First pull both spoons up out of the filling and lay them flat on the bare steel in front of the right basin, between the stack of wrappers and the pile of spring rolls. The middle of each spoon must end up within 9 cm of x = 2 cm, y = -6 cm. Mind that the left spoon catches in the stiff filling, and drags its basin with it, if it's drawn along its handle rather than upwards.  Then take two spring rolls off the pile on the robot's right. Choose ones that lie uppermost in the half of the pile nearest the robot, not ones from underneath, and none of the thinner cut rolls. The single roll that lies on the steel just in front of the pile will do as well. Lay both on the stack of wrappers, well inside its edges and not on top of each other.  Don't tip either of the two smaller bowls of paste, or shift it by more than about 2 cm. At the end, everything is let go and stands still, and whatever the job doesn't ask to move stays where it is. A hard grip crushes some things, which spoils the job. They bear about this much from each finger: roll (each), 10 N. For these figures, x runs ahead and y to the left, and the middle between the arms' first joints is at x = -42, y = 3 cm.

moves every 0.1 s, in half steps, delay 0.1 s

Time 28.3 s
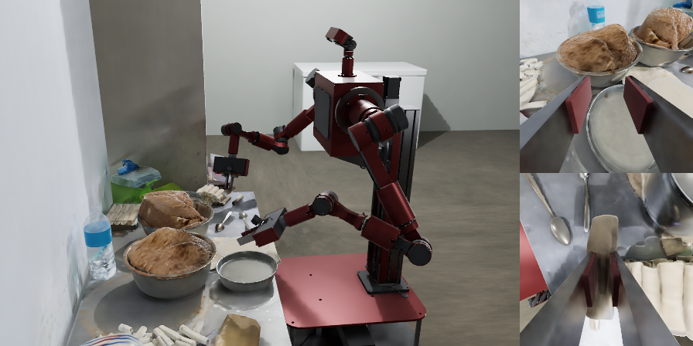C520 R462704753489590457405503530012e525670828 L482677591417550525528500596034e615670554

R516520266491498487500e436494361
R530516246495496489500e434480342
R544512245498494496500e441464335
R554508266504494502500e452452340
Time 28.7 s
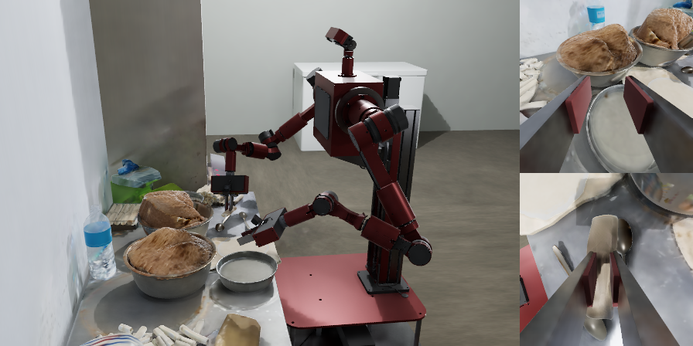C520 R465709711497588453405513530012e514669804 L482677591417550525528500596034e615670554

R556504289507494509500e464442343
R551502322509496513500e478440359
R540500361507498515500e490444384
R528498402505498515500e497456415
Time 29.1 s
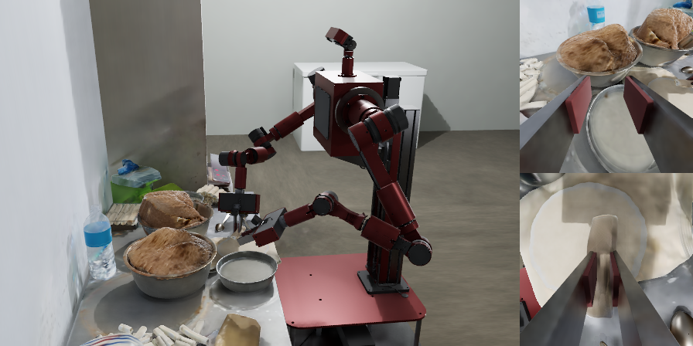C520 R478711663493590457404506528012e506657770 L482677591417550525528500596034e615670554

R516498445503498508500e499472450
R506498479e500488480
R500498496
hold
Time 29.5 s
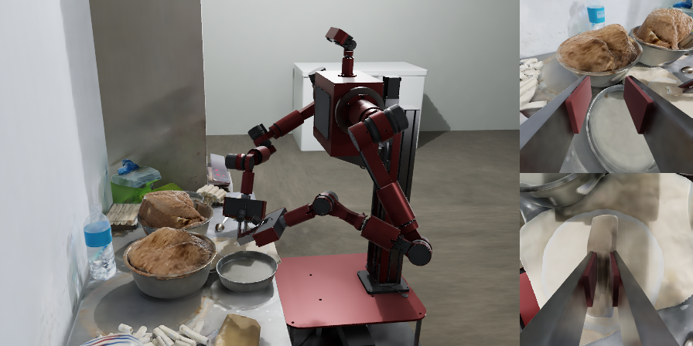C520 R481711653489590459404501527012e506651760 L482677591417550525528500596034e615670554

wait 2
R498512500
R500524500
R500528500e533526491
R500530500e541530490
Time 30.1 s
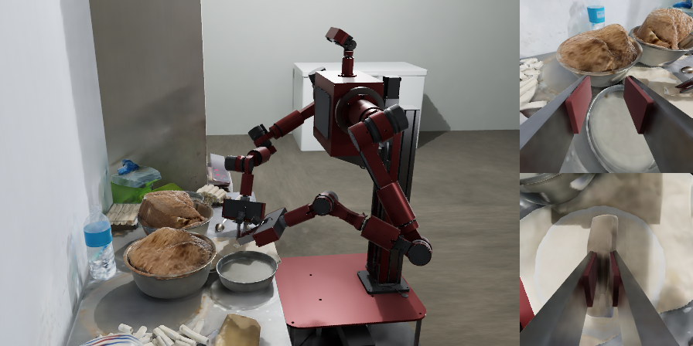C520 R480714653488590459404500527012e507652759 L482677591417550525528500596034e615670554

R504530498
R504522498
R500514500e527516491
R500508500500500500522e525516493
